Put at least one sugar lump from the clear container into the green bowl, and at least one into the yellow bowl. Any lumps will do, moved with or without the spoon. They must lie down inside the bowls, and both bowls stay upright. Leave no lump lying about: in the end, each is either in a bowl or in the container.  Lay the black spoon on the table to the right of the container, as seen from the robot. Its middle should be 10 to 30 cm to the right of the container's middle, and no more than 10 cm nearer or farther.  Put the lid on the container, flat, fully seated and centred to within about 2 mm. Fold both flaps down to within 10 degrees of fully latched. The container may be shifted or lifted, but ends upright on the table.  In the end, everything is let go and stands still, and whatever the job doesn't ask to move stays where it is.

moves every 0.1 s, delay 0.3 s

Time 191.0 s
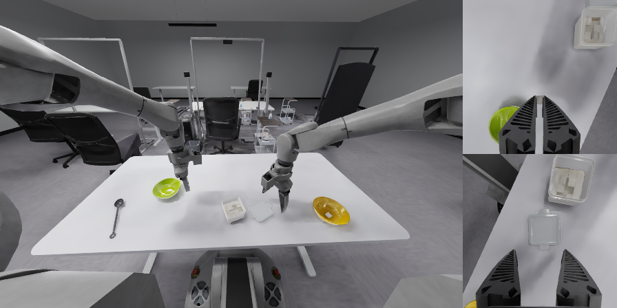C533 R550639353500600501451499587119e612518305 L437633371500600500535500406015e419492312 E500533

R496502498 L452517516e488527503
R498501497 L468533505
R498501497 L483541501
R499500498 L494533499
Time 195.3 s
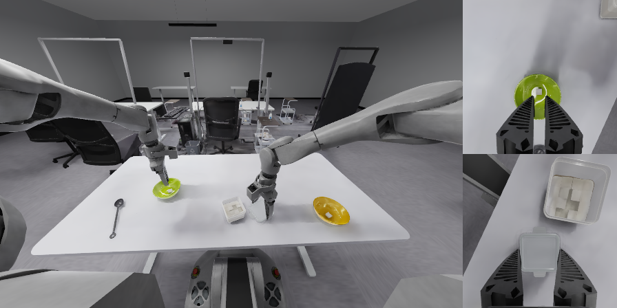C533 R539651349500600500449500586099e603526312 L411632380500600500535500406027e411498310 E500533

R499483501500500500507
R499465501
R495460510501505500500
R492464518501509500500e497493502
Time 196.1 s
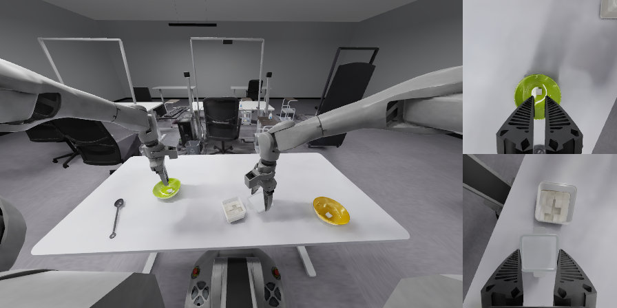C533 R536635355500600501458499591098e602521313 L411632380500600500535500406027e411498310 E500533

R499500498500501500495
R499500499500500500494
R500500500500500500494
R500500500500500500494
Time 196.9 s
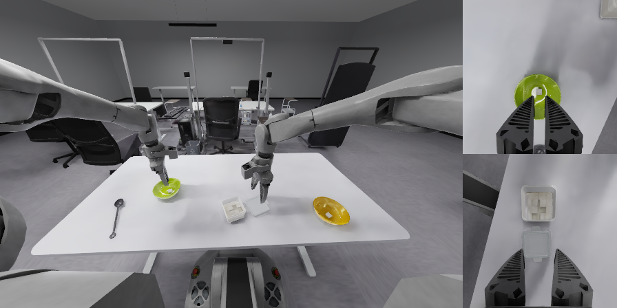C533 R535633359500600501465500594079e599521315 L411632380500600500535500406027e411498310 E500533

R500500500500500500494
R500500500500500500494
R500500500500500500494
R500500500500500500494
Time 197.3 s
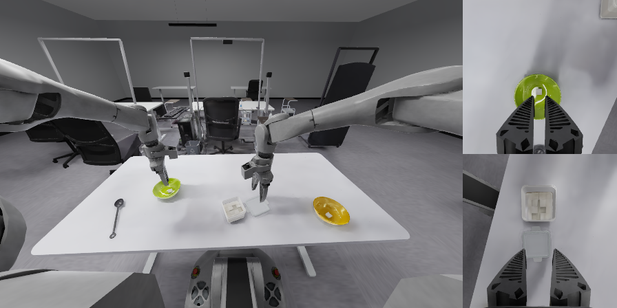C533 R535633359500600501465500594069e599521315 L411632380500600500535500406028e411498310 E500533

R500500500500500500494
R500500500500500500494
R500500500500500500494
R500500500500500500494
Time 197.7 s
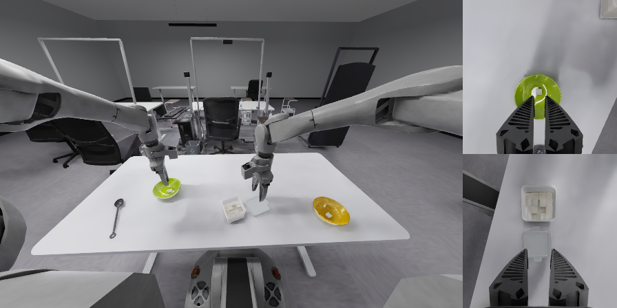C533 R535633359500600501465500594059e599521315 L411632380500600500535500406028e411498310 E500533

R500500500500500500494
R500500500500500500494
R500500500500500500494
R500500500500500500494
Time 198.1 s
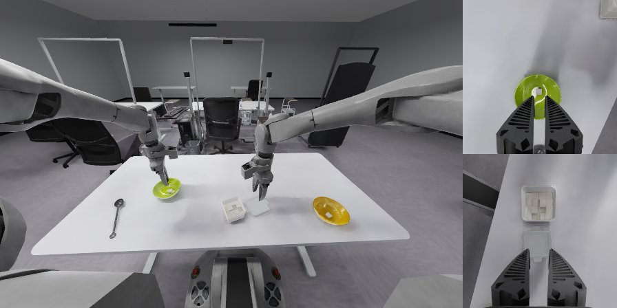C533 R535633359500600501465500594049e599521315 L411632380500600500535500406028e411498310 E500533

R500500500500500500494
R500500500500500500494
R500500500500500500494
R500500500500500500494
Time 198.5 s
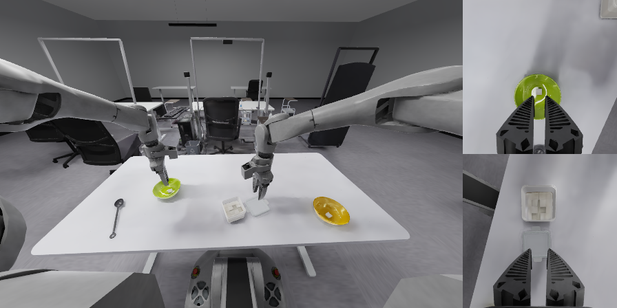C533 R535633359500600501465500594039e599521315 L411632380500600500535500406027e411498310 E500533

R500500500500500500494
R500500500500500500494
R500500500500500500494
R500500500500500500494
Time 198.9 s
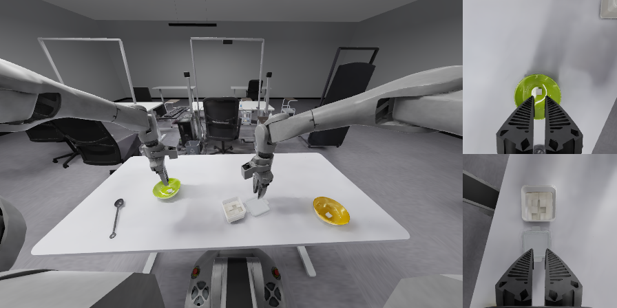C533 R535633359500600501465500594029e599521315 L411632380500600500535500406027e411498310 E500533

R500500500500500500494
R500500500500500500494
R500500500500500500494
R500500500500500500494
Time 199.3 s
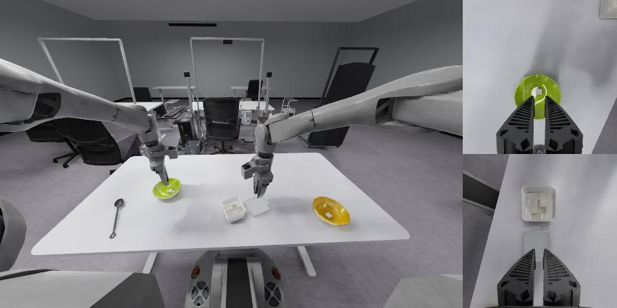C533 R535633359500600501465500594019e599521315 L411632380500600500535500406027e411498310 E500533

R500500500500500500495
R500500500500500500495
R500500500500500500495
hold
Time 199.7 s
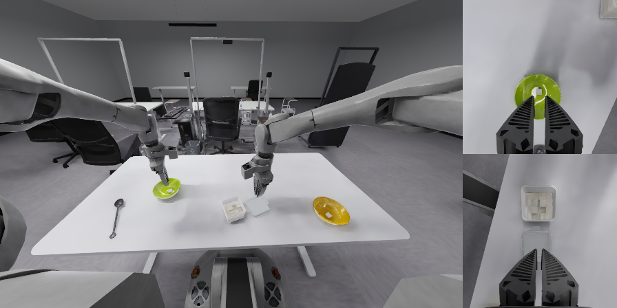C533 R535633359500600501465500594009e599521315 L411632380500600500535500406028e411498310 E500533

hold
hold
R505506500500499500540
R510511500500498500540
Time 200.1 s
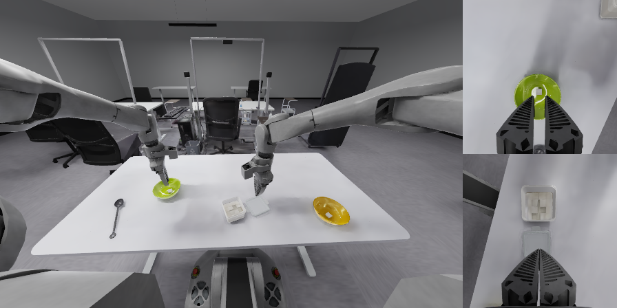C533 R535633359500600501465500594000e599522314 L411632380500600500535500406028e411498310 E500533

R511512500500498500540
R508510500500498500540
R507508500499499500540
R506507500499499501540
R505506500500499500540
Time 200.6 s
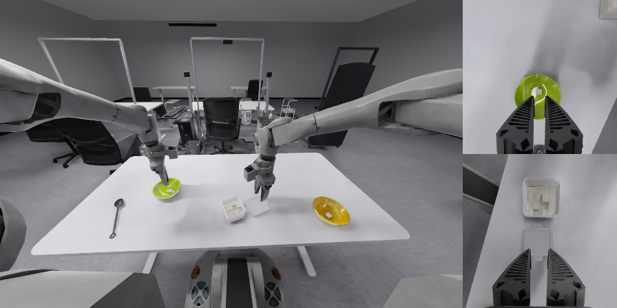C533 R538637359501600500463500593062e601523313 L411632380500600500535500406028e411498310 E500533

R505505499500499500530
R504505500500499500515
R504505500500499500505
R504504500
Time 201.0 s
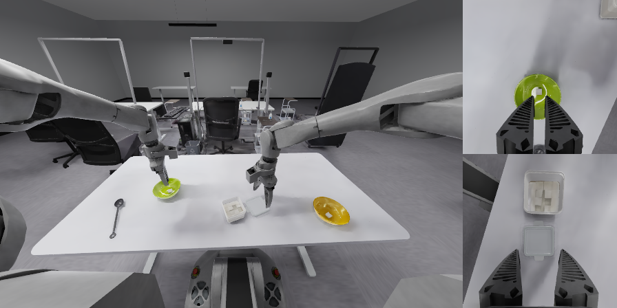C533 R540639359500600500462500592116e602524313 L411632380500600500535500406028e411498310 E500533

R503503501
R501502501
hold
hold
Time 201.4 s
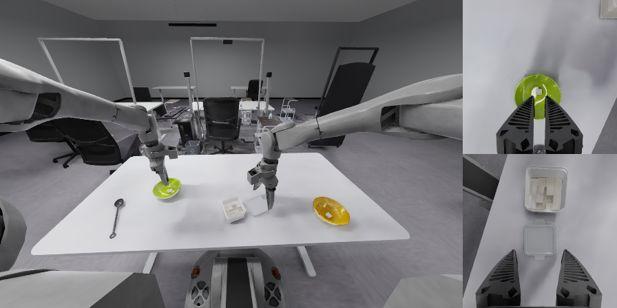C533 R541641359500600500461500592119e603524312 L411632380500600500535500406028e411498310 E500533

hold
R491510496
R481519491
R484521491
R492520495
R497515498
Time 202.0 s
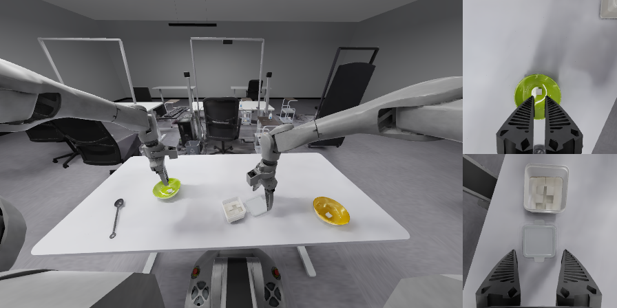C533 R538644358500600500461500592119e601526313 L411632380500600500535500406028e411498310 E500533

R499512499
R500507500
R500504500
R500502500500501500495
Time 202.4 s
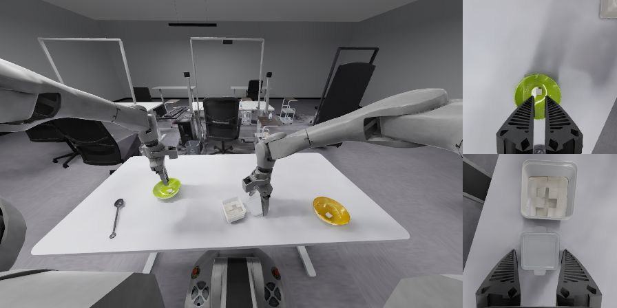C533 R536651356500600500461500592119e599530314 L411632380500600500535500406028e411498310 E500533

R500501500500501500495
R500500500500500500494
R500500501500500500494
R500500501500500500494
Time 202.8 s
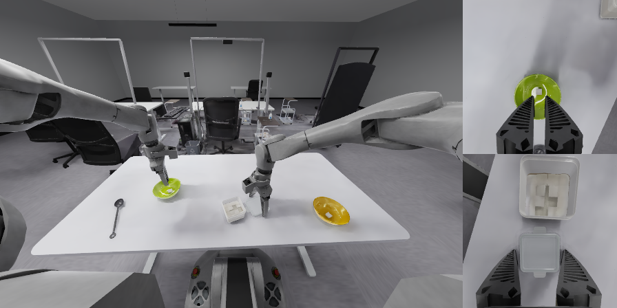C533 R536652356500600500461500592114e598531314 L411632380500600500535500406028e411498310 E500533

R500499500500500500494
R500500499500500500494
R500500499500500500494
R500499500500500500494
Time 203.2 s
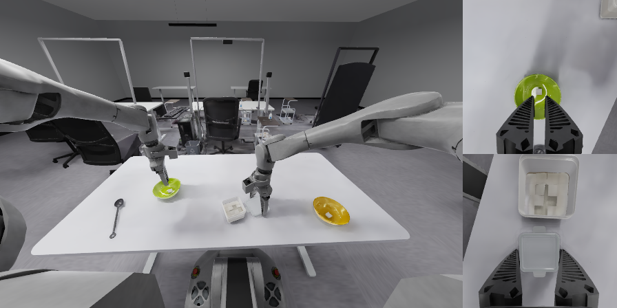C533 R536652357500600500461500592105e598531314 L411632380500600500535500406028e411498310 E500533

R500500501500500500494
R500500500500500500495
R500500500500500500495
R500481500500500500507
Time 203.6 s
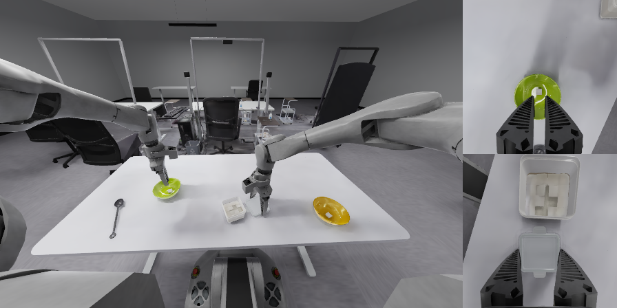C533 R536652356500600500461500592100e598531314 L411632380500600500535500406028e411498310 E500533

R499461501
R497451507501503500500
R496451510501506500500e502483500
R498471507501504500500e501493500
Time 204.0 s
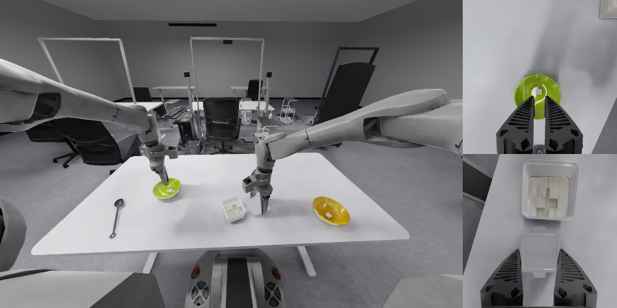C533 R536645356500600499461501592100e599528314 L411632380500600500535500406028e411498310 E500533

R502492503
hold
hold
hold
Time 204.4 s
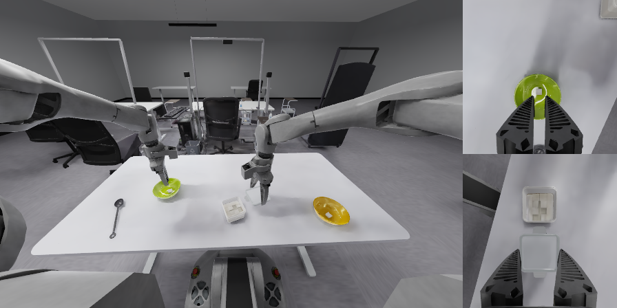C533 R534633358500600500465500594100e599523315 L411632380500600500535500406028e411498310 E500533

R487501495
R473501489
R471502488
R472503488
R467502487
R472502489
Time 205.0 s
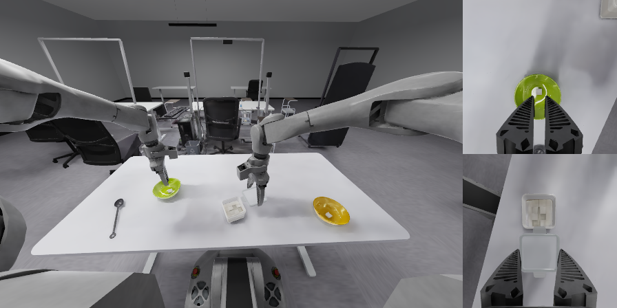C533 R527633356500600501466499594100e595524317 L411632380500600500535500406028e411498310 E500533

R472503488
R470502488
R472502488
R480503491
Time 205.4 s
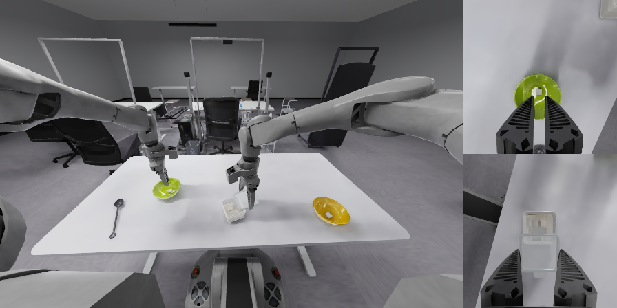C533 R516633352500600501466499594100e586526320 L411632380500600500535500406028e411498310 E500533

R485504494
R486504495
R486503494
R491502496
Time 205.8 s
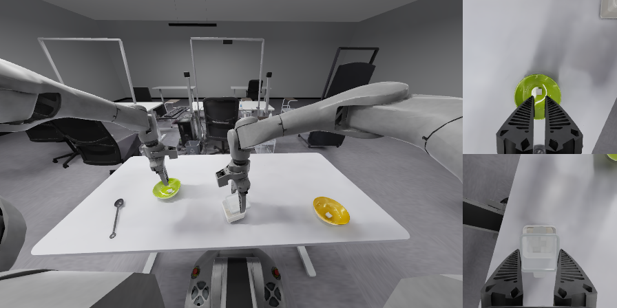C533 R508634348500600501465500594100e579528322 L411632380500600500535500406028e411498310 E500533

R496504498
R498506499
R498507499
R499507500
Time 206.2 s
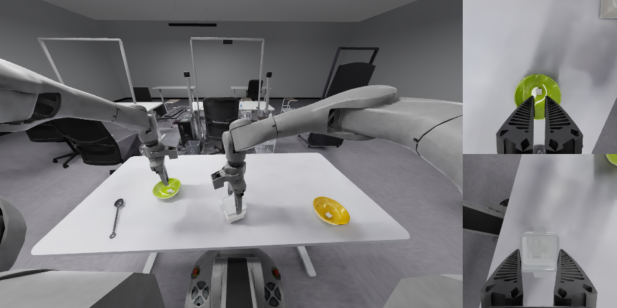C533 R505635347500600500465500594100e577530322 L411632380500600500535500406028e411498310 E500533

R500506500
R499506500
R499507500
R499507500
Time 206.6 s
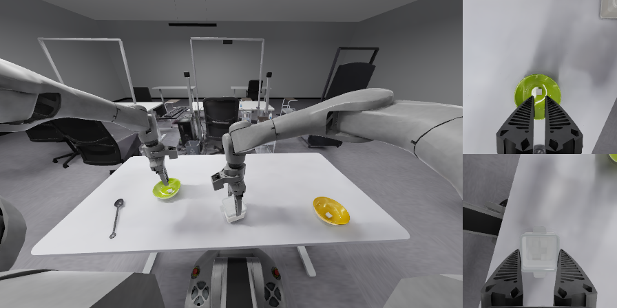C533 R504637347500600500466500594100e576531322 L411632380500600500535500406028e411498310 E500533

R499504500e497497501
R498502500e497496501
R498501500
R498501499
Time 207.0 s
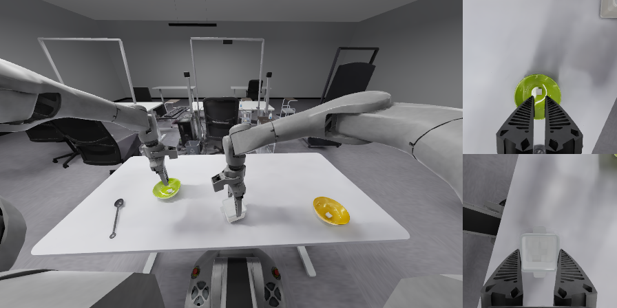C533 R505639347500600500466500594100e576532322 L411632380500600500535500406028e411498310 E500533

hold
hold
R499501500499500500521
R499501500499500500521
R500500499500500500513
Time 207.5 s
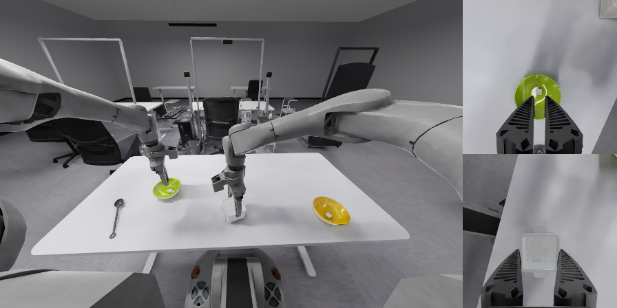C533 R504639347500600500466500594100e576531322 L411632380500600500535500406028e411498310 E500533

hold
hold
hold
hold
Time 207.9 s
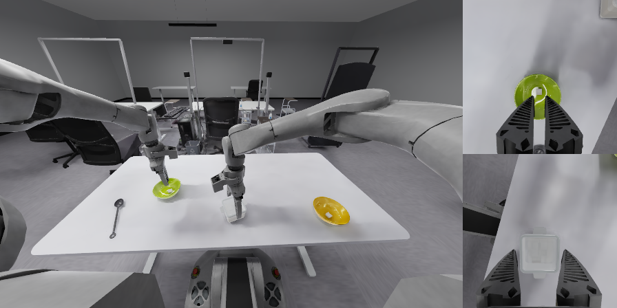C533 R504640347500600500465500594119e575531322 L411632380500600500535500406028e411498310 E500533

R498489506
R496478511
R495482509500477500500
R496492504500455501500
R498496501500445501500
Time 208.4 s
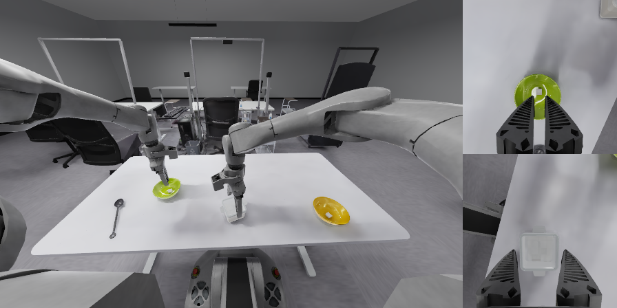C533 R504636349501600500466500594119e576528322 L411632380500600500535500406028e411498310 E500533

R499496500500444500500
R500497499500443500500
R501498498499442500500
R502499497499441499500
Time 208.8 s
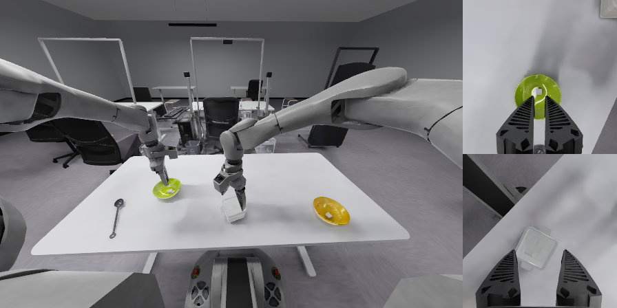C533 R503634350500600500415500552119e578521322 L411632380500600500535500406028e411498310 E500533

R503500497500439499500
R503501495499460499500
R503501493498482499500
R500500497499496500500
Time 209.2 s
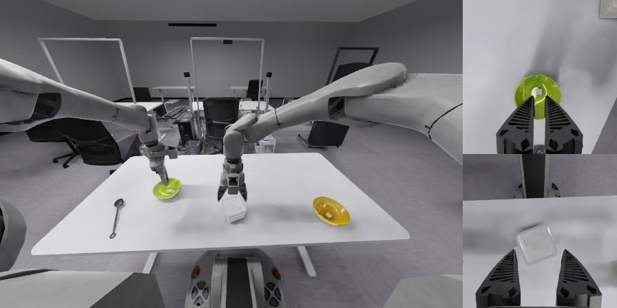C533 R502634351499600502402499481119e577520322 L411632380500600500535500406028e411498310 E500533

hold
hold
R500505497
R501510494500499500500
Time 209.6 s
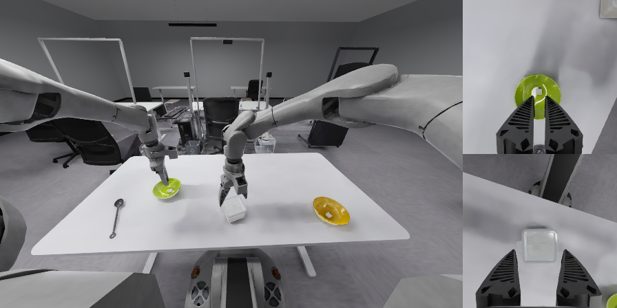C533 R503634350500600500406500467119e575521323 L411632380500600500535500406028e411498310 E500533

R502513493
R504514494
R503514496
R502512498
R501509499
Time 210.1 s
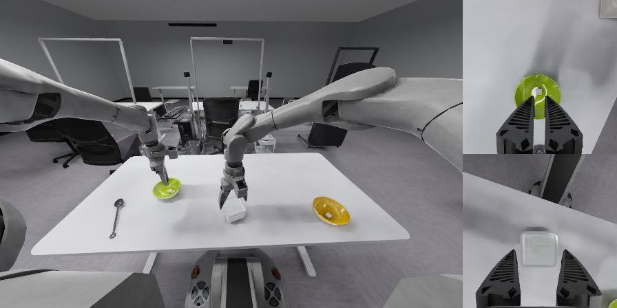C533 R504638348500600500406500466119e575522323 L411632380500600500535500406028e411498310 E500533

R501508500
R501508500
R501508500
R501507500
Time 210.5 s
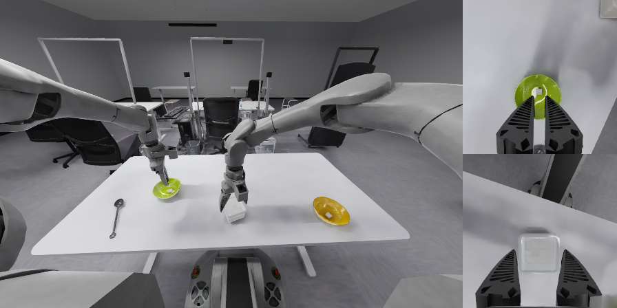C533 R504641347500600500406500466119e575524323 L411632380500600500535500406028e411498310 E500533

R501505500
R500503500502499494500
R499503500504499490500
R499502498505499488500
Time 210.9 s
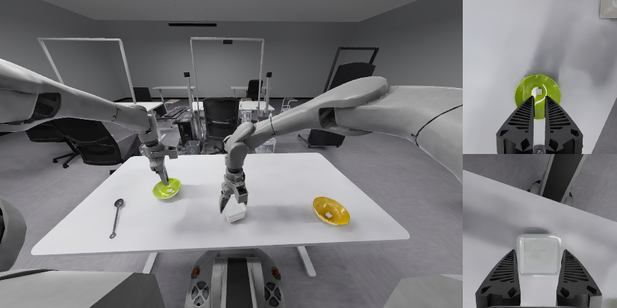C533 R504643347500600500406500466120e573525323 L411632380500600500535500406028e411498310 E500533

R500502499505500488500
R501501500505500488500
R502502500505499487500e461492496
R501502499503499492495e473491497
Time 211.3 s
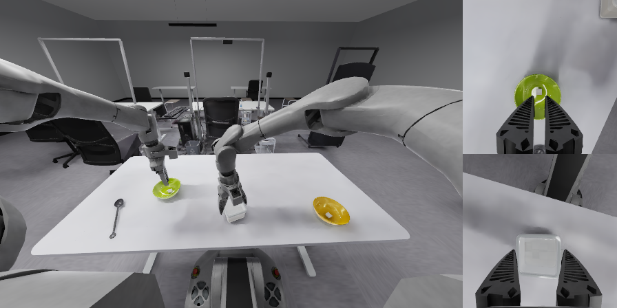C533 R504644347515599505407516466120e564525323 L411632380500600500535500406028e411498310 E500533

R496497503502499498495
R499499502501500500494
R500500501500500500494
R500500501500500500495
